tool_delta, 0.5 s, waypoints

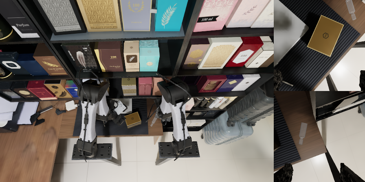R 167 1045 366, 14 94 29, 94 -4 -33, 57. L -139 1049 369, 36 88 30, 67 -3 -74, 94. Camera 1339, -2 88 47, 100 2 0

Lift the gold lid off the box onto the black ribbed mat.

R464455669494500519495 L485523674479511538500
